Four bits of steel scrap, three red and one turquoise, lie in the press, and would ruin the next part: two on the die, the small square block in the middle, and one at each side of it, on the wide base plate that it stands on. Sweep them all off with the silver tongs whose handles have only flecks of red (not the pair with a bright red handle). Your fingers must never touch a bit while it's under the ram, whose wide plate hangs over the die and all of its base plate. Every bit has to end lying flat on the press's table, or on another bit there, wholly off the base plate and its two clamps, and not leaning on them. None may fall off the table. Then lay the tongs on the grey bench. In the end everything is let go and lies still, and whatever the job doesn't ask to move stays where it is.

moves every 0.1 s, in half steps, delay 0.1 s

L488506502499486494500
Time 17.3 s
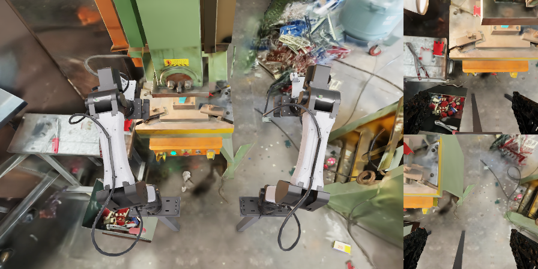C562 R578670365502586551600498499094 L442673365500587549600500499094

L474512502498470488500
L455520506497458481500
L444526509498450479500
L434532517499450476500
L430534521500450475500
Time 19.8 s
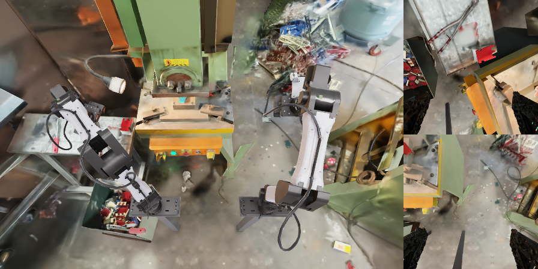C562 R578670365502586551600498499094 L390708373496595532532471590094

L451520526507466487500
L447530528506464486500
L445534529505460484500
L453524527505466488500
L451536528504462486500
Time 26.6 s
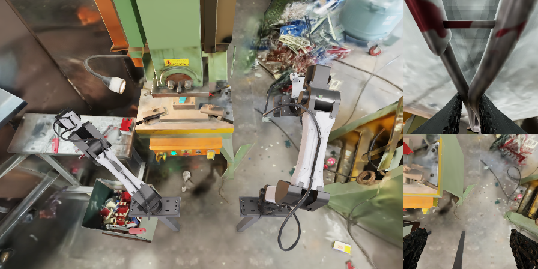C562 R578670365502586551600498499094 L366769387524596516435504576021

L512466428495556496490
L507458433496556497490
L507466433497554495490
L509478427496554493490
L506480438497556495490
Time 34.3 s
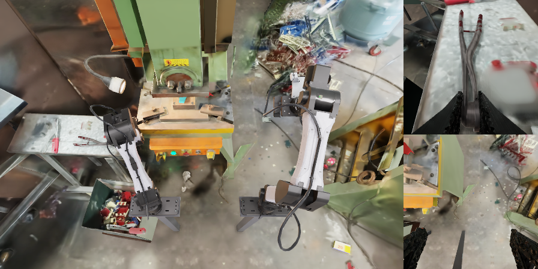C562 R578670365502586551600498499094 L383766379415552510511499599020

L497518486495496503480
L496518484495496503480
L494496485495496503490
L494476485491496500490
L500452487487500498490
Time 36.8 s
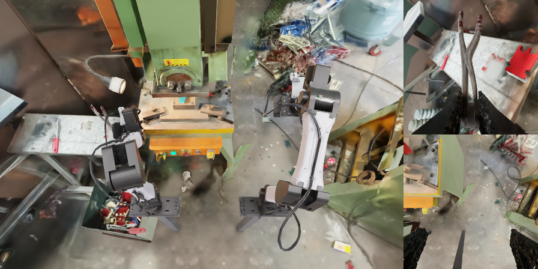C562 R578670365502586551600498499094 L404724379428552546568563537020

L559418543504554520490
L561418542507554521490
L565420540507554521490
L567424541508554523490
L568422543510554524490
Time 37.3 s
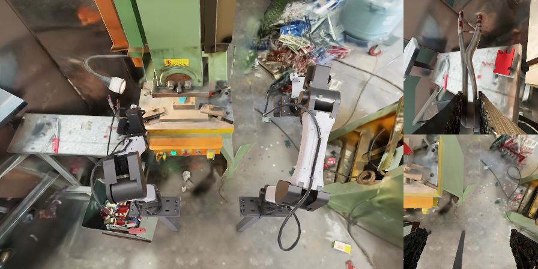C562 R578670365502586551600498499094 L413719382437550559568572512020

L571422544510554524490
L573418543515554524490
L578414545518554525490
L579416542519554524490
L583416542519554524490
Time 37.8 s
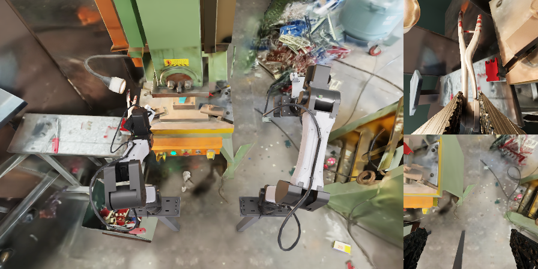C562 R578670365502586551600498499094 L424717386450549571558580486020

L582414540521554523490
L582410540525552521490
L577408538527546517490
L568408534528540515490
L558420528526534511490
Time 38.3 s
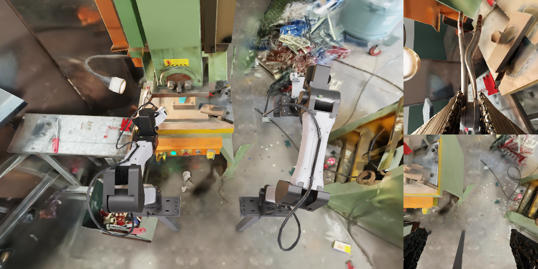C562 R578670365502586551600498499094 L436715389463547580542586469020

L547428525526528507490
L542434523524524503490
L539438522525522500490
L539442522524520499490
L538446521522520499490
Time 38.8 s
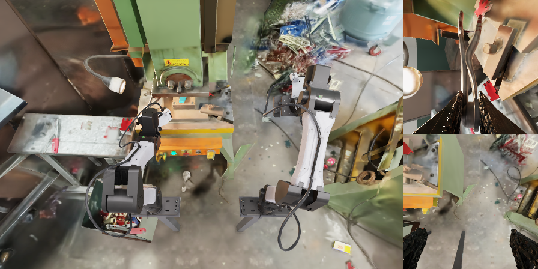C562 R578670365502586551600498499094 L440715390468547582534587464020

L538448521522520499490
L536450521521520498490
L532448522523516497490
L530444523524514494490
L527444522524514494490
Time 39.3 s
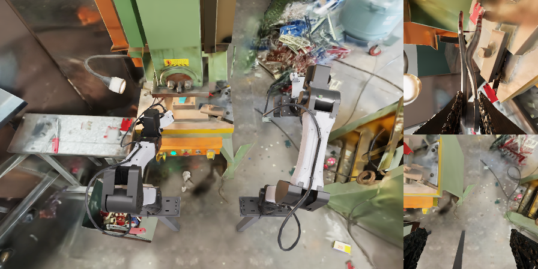C562 R578670365502586551600498499094 L443716390471548583531587461020

L525444521524512494490
L523444522524512494490
L523444522524512494490
L520446521522510495490
L516452517520508496490
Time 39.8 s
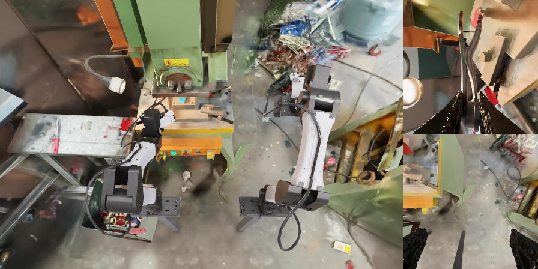C562 R578670365502586551600498499094 L444714391474546585530587462020

L508458511517504498490
L504466507512502498490
L500482504506500499490
L499494503
hold
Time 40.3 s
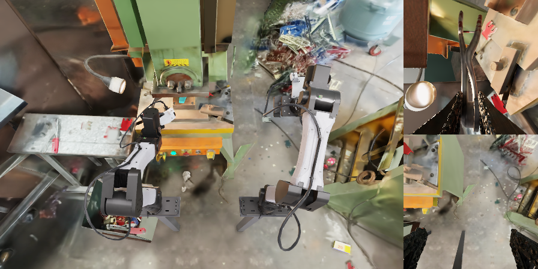C562 R578670365502586551600498499094 L446709393477539589531590468020

hold
L496492509501492511490
L494486519501488522490
L500488521499488528490
L500496521497488529490
L500508513496488527490
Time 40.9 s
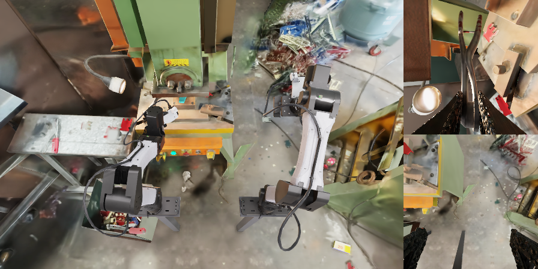C562 R578670365502586551600498499094 L449708395474537589522592468020

L500520509493488526490
L501534502491490525490
L501546497489492526490
L494566489483496520490
L490592481476498515490
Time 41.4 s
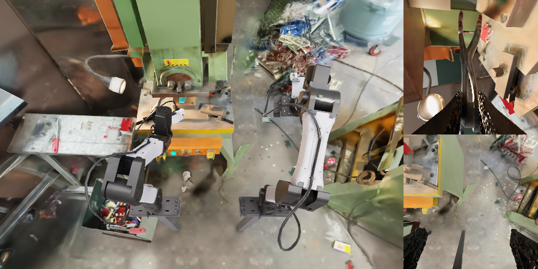C562 R578670365502586551600498499094 L453712397470537588510593465020

L482592475474498511490
L476560488482496509490
L469534501487494509490
L469530505488496507490
L470526511488498504490
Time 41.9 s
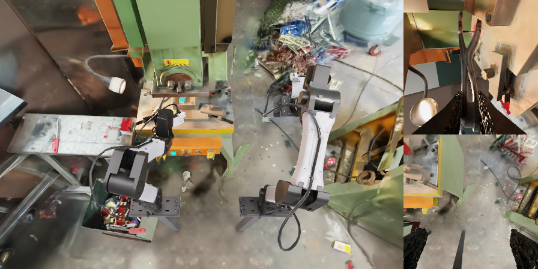C562 R578670365502586551600498499094 L452717397470538587508592462020

L454516524494502501490
L438506537498504501490
L429500545502504499490
L425504542502502499490
L425512538500502500490
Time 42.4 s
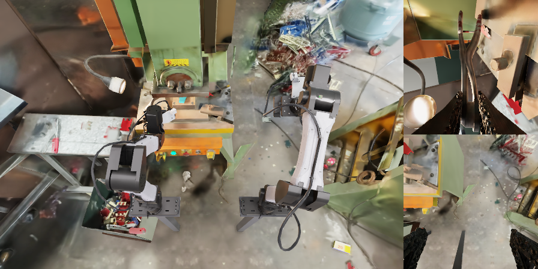C562 R578670365502586551600498499094 L438716402469538587509593463020

L441516529
L458494493494496501490
L473468462491488500490
L492448438488482504490
L504440423488474507490
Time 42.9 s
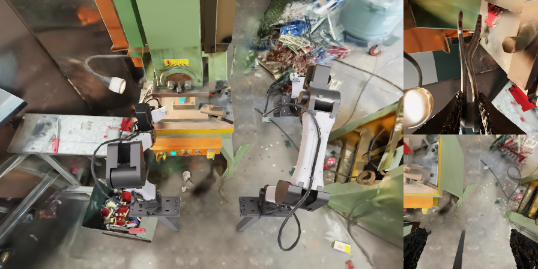C562 R578670365502586551600498499094 L432709399465536586509593464020

L518460418484470508490
L526484416479468507490
L512504424477468508490
L509504423480468509490
L512498421483470511490
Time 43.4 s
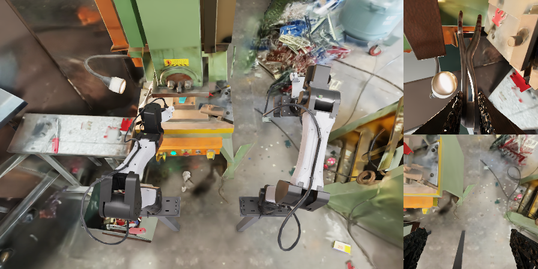C562 R578670365502586551600498499094 L443702388457538582507592461020

L520490419488472511490
L526484421491476514490
L524486422494476514490
L520490423494478514490
L523498429493482517490
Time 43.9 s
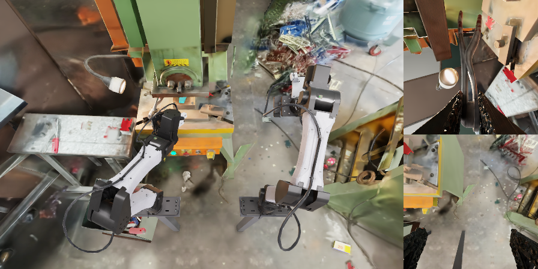C562 R578670365502586551600498499094 L457698377457537582505592461020

L526504434495484521490
L519506442495484521490
L522506452498486522490
L536504461501492520490
L523500467503490519490
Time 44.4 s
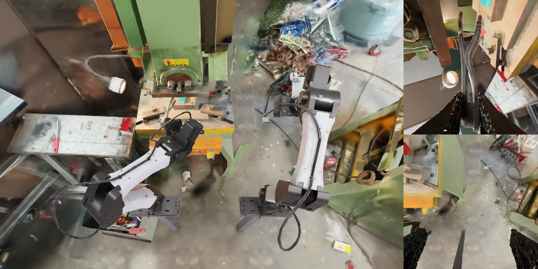C562 R578670365502586551600498499094 L470698370459536584502592461020

L523500474506490520490
L526496481509488522490
L522496486510490524490
L528496494510490524490
L529496503513488525490
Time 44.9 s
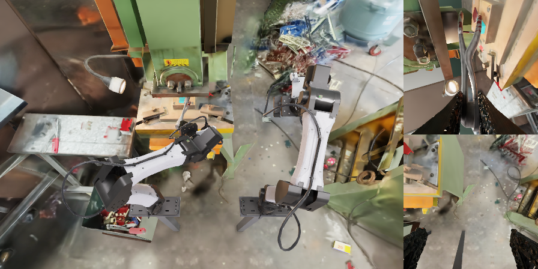C562 R578670365502586551600498499094 L484699368463535586502593463020

L525492505511490526490
L525496518514488526490
L522494529517486527490
L517492532515484528490
L518496543515484533490
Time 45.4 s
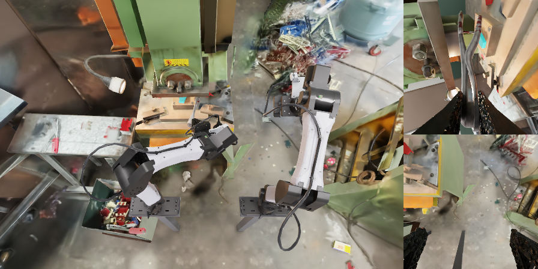C562 R578670365502586551600498499094 L496701374461531587500594467020

L519494553515484537490
L511494546513484538490
L507498555509482543490
L500500564507480548490
L495500559507480546490
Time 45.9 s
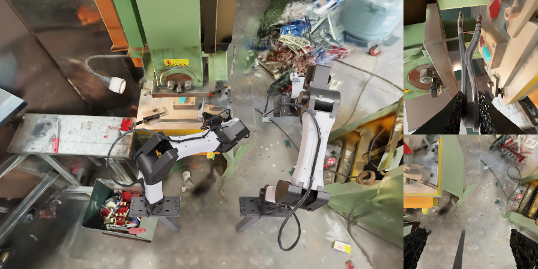C562 R578670365502586551600498499094 L506703384456524587495595471020

L488506554503482548490
L484504547502482546490
L483504545501482545490
L482504539502482542490
L478506532501482540490
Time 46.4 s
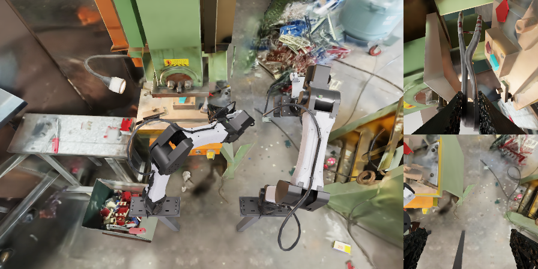C562 R578670365502586551600498499094 L509705395451519585486595471020

L475510513499486537490
L474514502496488531490
L471518493495490530490
L471524488494490528490
L473530487494492528490
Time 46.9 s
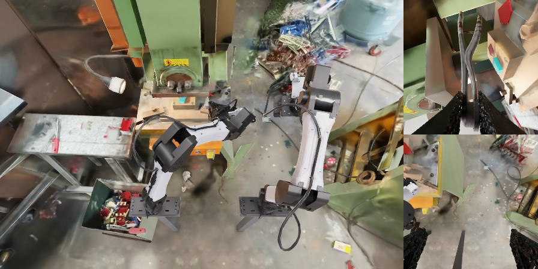C562 R578670365502586551600498499094 L510705397450517585483594471020

L474534485492492527490
L472534485492492527490
L470534486493492529490
L468532487491490530490
L468532487491490530490
L468532487491492530490
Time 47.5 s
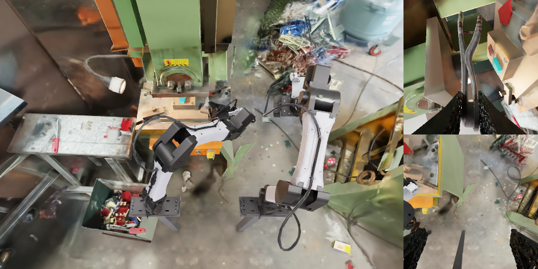C562 R578670365502586551600498499094 L510706397450518585483594470020

L469528489493492529490
L471522488493492526490
L476514490494494523490
L481508490497494520490
L485500492498496513490
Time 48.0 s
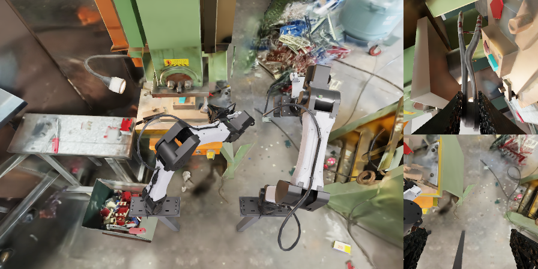C562 R578670365502586551600498499094 L508709396447515583476592468020

L490500494498498510490
L494500497
hold
hold
L501496502
